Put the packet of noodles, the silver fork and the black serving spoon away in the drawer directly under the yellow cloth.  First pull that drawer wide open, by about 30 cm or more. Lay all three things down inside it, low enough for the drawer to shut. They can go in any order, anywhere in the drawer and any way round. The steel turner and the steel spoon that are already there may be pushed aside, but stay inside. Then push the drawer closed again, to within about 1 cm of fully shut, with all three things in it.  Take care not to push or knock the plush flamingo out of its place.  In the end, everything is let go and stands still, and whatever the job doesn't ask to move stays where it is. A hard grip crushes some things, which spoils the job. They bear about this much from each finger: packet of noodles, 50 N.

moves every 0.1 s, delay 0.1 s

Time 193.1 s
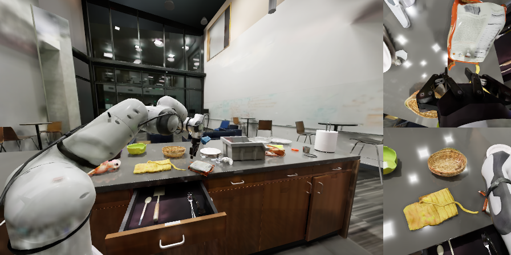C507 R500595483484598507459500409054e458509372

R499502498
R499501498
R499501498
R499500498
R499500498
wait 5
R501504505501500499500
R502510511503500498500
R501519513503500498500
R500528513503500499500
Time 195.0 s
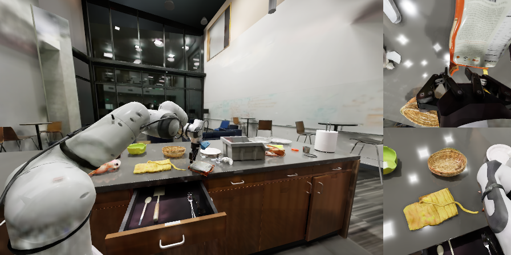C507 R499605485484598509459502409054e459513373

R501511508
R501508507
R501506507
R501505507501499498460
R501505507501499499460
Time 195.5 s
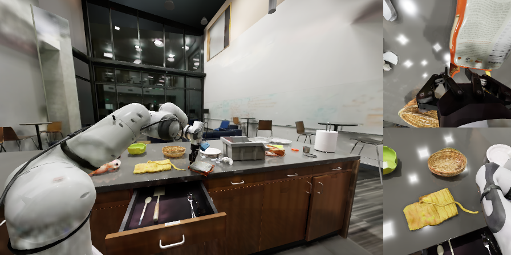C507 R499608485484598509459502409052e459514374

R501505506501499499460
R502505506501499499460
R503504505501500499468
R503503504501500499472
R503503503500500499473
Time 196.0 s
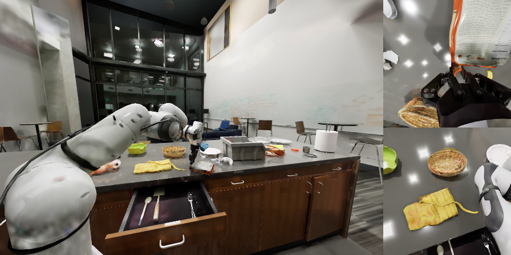C507 R498608486485598510459503409027e459515374

R502503501500500499474
R502503500500500500474
R501502499
R501502499
R501502498
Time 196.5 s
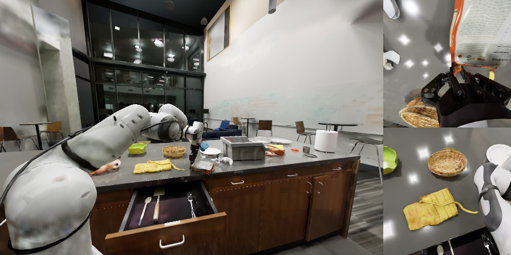C507 R499608487486598510459504409026e459516374

R500501498
R500490497
R499479496
R496464489
R493449481
R490447475
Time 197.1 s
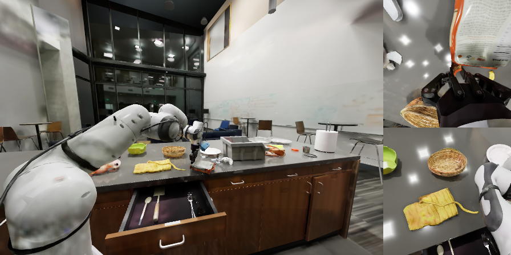C507 R500607488487598511459505409025e458515374

R486452468
R485465470498499502490
R485477474498499503490
R486485480498499503490
R487488485499499503490
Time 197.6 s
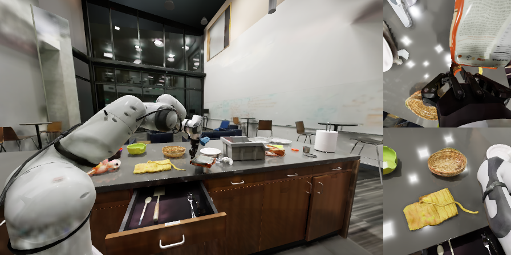C507 R500596484488599511459505409025e457506370

R488488488
R489487489
R490487490
R492490491
R494496493
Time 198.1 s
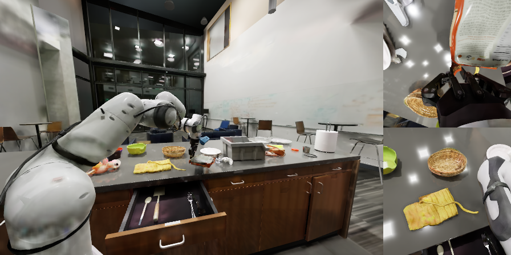C507 R498594481487599511460504409025e457502369

R496501496
R498504498
R499505501
R501503503
R502501504
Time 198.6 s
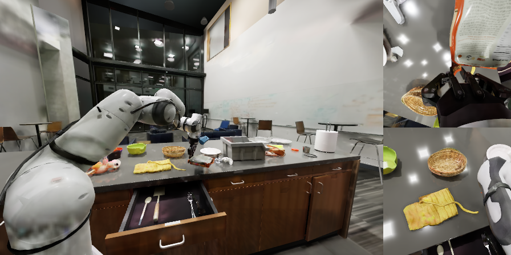C507 R496593479485598510460503408025e456500367

R502500504
R502500504
R502500504
R502500504
R502500504
R501500503
R501501503
R501502502
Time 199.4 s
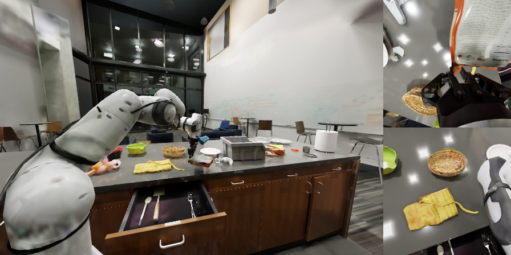C507 R497593479485598510460504408025e456500367

R501502502
R500502502
hold
hold
hold
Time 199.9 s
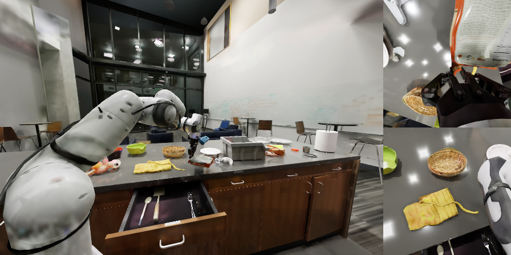C507 R497594480485598511460504408025e457500367

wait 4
R496500490499504500490
R493500481499508500490
R486500460499518500490
R480499440499526499490
R475496421499532499490
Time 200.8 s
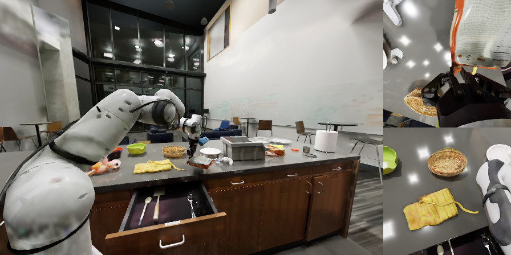C507 R495595478485598512453504412025e455497365

R472494408498535499490
R469493401498537499490
R468494398499537499490
R467495398499537498490
R467496399499537498490
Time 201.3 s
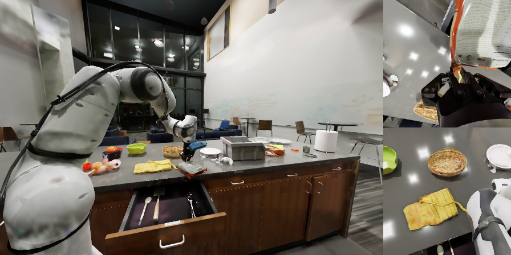C507 R487595455490598516423502437025e446478351

R469503409500534498490
R472510420500530498490
R478527439501522498490
R484541455501516498490
R490560472501511498490
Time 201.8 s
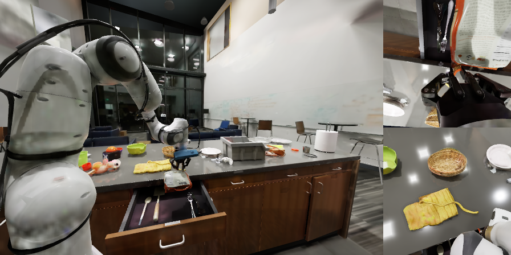C507 R478600431496599517406502466025e437468338

R494575483500507499490
R497580492500505499490
R498580497500503500490
R499565499
R501550502
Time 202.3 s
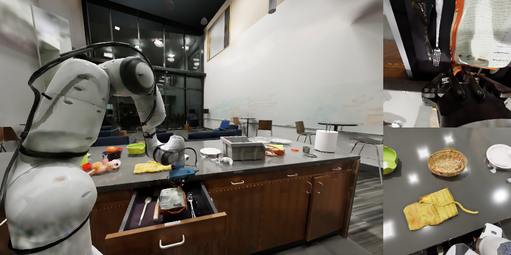C507 R476626425498599516404503473025e443475348

R503531503
R504519503
R503510502
R502505501
R501502499502500499521
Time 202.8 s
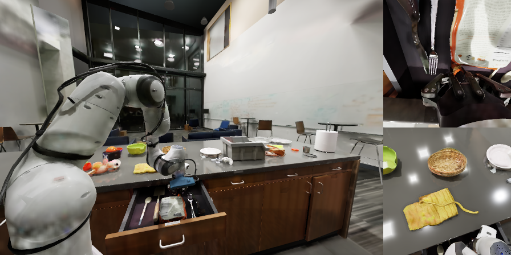C507 R476638426498599516404502474025e448483357

R501500498502500499521
R501499497501500499521
R501499496501500499513
R501499496501500499505
R500499496
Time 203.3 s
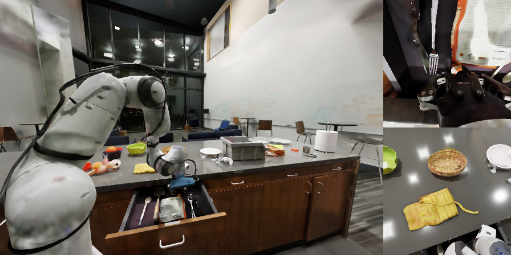C507 R476638427498599517404503474046e449484357

R499500495
R498500495
R498500496
R499499498
R500498499
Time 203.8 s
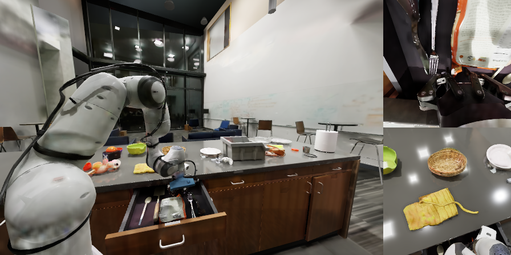C507 R476639426499598517404504474046e449484357

R500498500
R500498500
R500498500
R500498500
R500498500
R500498500
R500498500
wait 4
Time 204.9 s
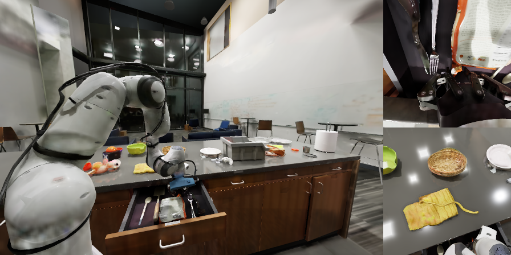C507 R476638426499598518404504474046e449483356

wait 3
R500489497499505504500
R500477494498510507500
R502452487495519513500
R503430482494528518500
R508425473494532519460
R512428464495533518460
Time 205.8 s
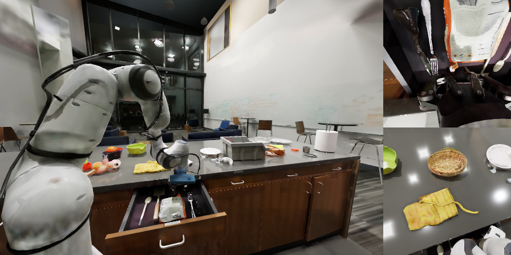C507 R477627423489598515401490491044e447477349

R521451446496532515460
R527473431497530513467
R533491420498529512476
R536499416499528511485
R538501415500527510494
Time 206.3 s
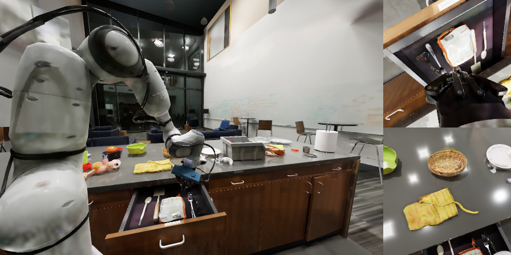C507 R486611402477595519408472529003e442467331

R539500417501526509500
R539498418501526509500
R539497420502526509500
R536503428502525509500
R534509435502523508500
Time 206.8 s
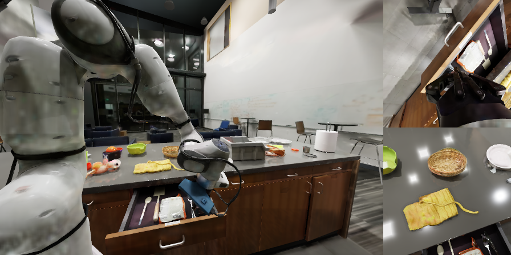C507 R500612373474592528425462555000e443465322

R524528456501520507500
R516546473501518507500
R506563493500515506500
R504573503498512505500
R505563510497508503500
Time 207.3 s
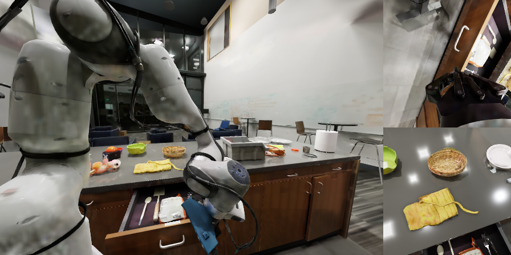C507 R506621356475588541448452571000e452468320

R507549514497505502500
R509532517497503501500
R511520518
R510513518
R508510519
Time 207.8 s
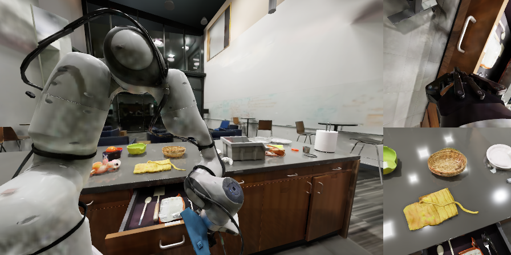C507 R504633362474587542453451574000e462475327

R506509521498501500500
R504510523
R501511538502502504500
R497511556507502507500
R493511575511502510500
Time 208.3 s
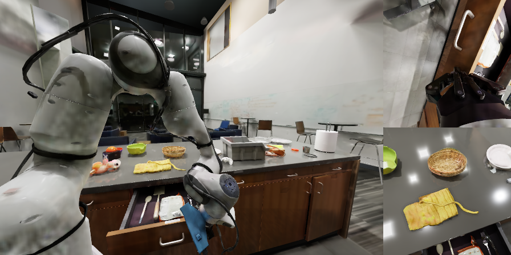C507 R503633369474586543453449572000e463476330

R490511588515501512500
R488511594517501513500
R488512596518500513500
R489512594518500513500
R490513592518500513500
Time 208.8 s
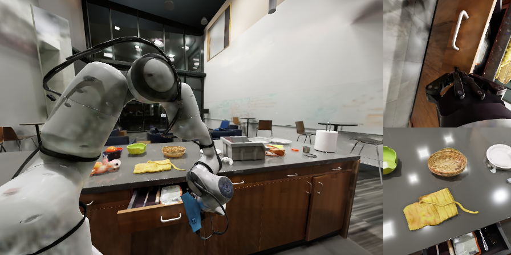C507 R496633398464572559461431561000e468483335

R491514586517500512500
R492515582515500511500
R493515574510500508500
R495516568506501505500
R496515557502501503500
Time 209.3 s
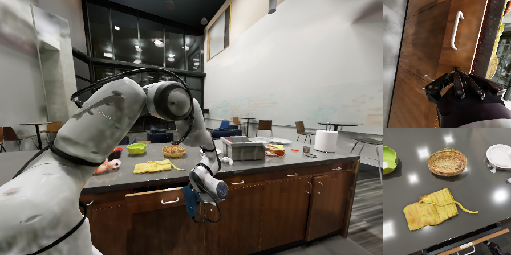C507 R491632425456556571470417547000e475493342

R497515548
R499516535498501502500
R502517524496502502500
R503517516496502502500
R504518511496502502500
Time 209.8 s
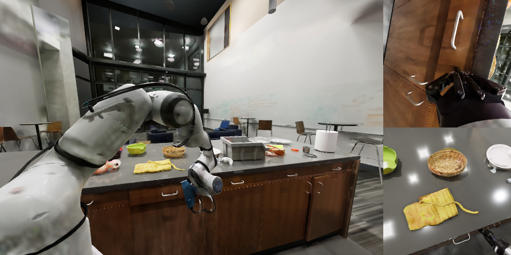C507 R488632442455551573470414541000e476498348

R504518507496502502500
R504518505495502502500
R504517504495502502500
R503517504495502502500
R503517504495502502500
R503517504495502502500
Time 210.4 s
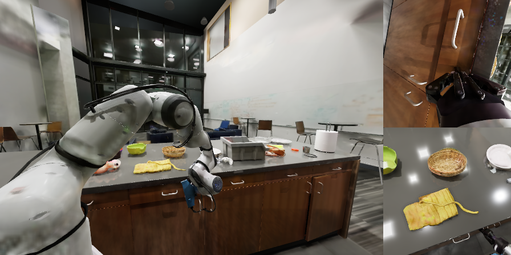C507 R488632444455551573470414541000e476499348

R502515504496501502500
R501511503
R501507501
R501503499
hold
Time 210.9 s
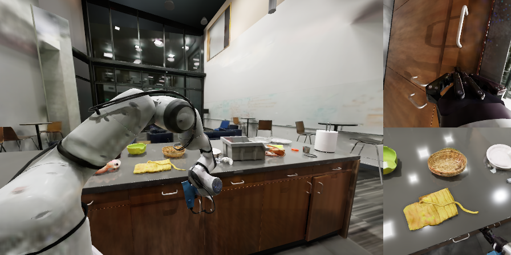C507 R489637445456553572473415545000e477502350

R500498499
R502491484
R506485470
R510470447500499500540
R512454426501500501540
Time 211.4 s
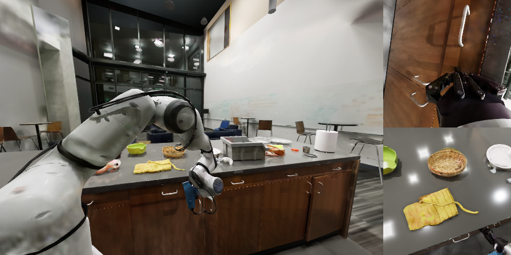C507 R491637443456554572472416546002e477501349

R509450427501500501540
R503451435501500501540
R494463455501499500540
R487476472500498500540
R484485483500498501540
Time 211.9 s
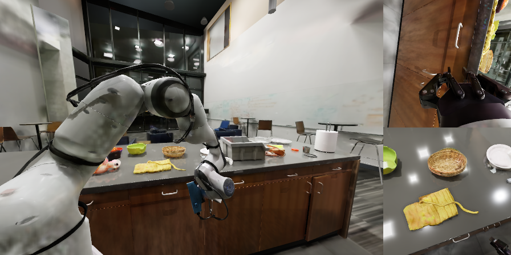C507 R498625425457553573472415546042e475491339

R485490487500498501538
R488492489500498501530
R490492489501499501521
R493491490501499501513
R496492492
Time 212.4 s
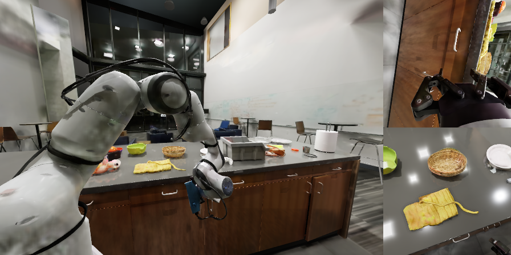C507 R494624423455553572472415546083e473488338

R499494494
R501497497
hold
R501502501
R500503502
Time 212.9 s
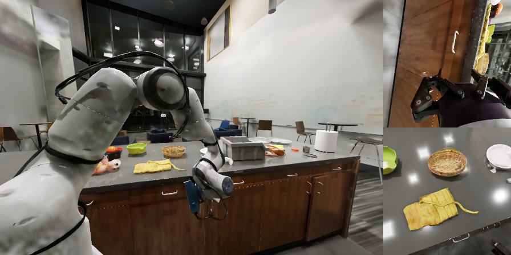C507 R494622421455553572473415545085e472486337

R500503502
R500503502
R500503502
R500503502
R500503502
R500503502
R501503502
R501502502
R502501502
R502500503
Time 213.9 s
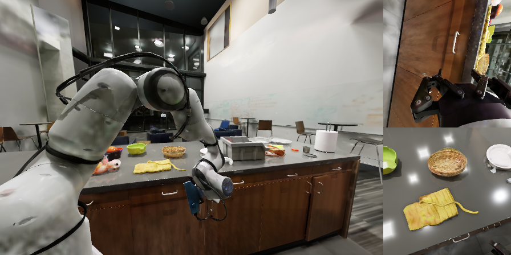C507 R493622421455553572473415545085e472487337

R502500503
R502500502
hold
hold
hold
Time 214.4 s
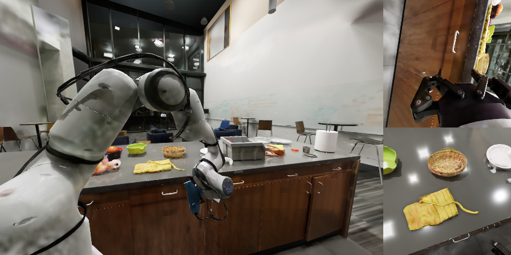C507 R494622421455553572472415545085e473487337

hold
hold
hold
hold
hold
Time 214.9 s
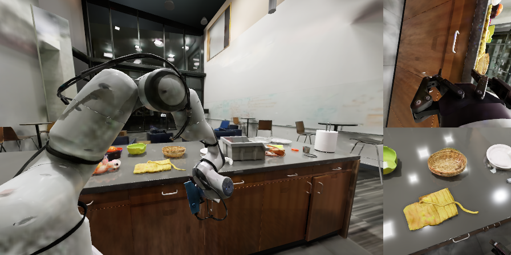C507 R494622422455553572472415545085e473487337

hold
hold
hold
hold
hold
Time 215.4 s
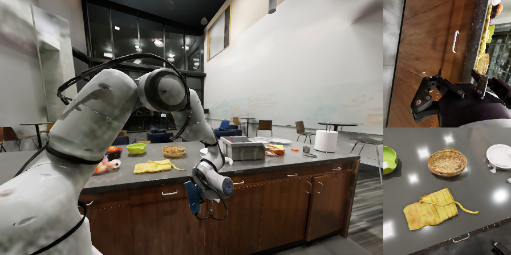C507 R494622422455553572472415545085e473487337

done
